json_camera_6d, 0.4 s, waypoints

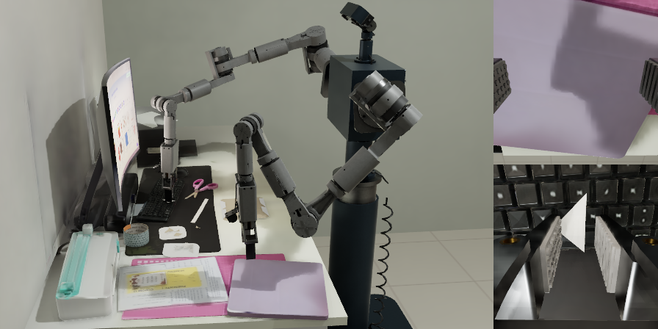R -272 110 2064, -5 94 35, 11 -34 93, 24. L 5 221 1516, 4 94 35, -12 -34 93, 81. Camera 851, 0 -94 -34
{"right": {"position": [-0.272, 0.110, 2.064], "rotation": [-0.993, -0.087, 0.083, 0.108, -0.340, 0.934], "gripper": 0.024}, "left": {"position": [0.005, 0.221, 1.516], "rotation": [-0.992, 0.080, -0.099, -0.121, -0.343, 0.932], "gripper": 0.081}}

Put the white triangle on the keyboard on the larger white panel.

{"right": {"position": [-0.274, 0.118, 2.060], "rotation": [-0.994, -0.085, 0.074, 0.099, -0.340, 0.935], "gripper": 0.031}, "left": {"position": [0.005, 0.221, 1.516], "rotation": [-0.992, 0.081, -0.099, -0.121, -0.343, 0.932], "gripper": 0.081}}
